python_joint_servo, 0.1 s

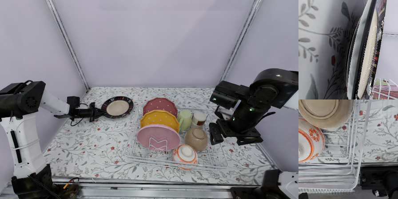R joints 46 74 72 -89 -1 46, 131 -262 190, -1 -1 -100, -1 -100 1, 94. L joints 9 124 57 14 58 -43, 435 328 21, 46 -79 -41, 22 -35 91, 4. Camera -93 8 579, 77 2 -64, 2 -100 -1
right.servo_j([0.799, 1.292, 1.254, -1.547, -0.010, 0.802])
right.gripper.move(0.094)
left.servo_j([0.162, 2.164, 1.001, 0.239, 1.018, -0.747])
left.gripper.move(0.004)

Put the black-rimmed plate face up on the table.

left.servo_j([0.158, 2.168, 1.001, 0.209, 1.032, -0.723])
left.gripper.move(0.000)
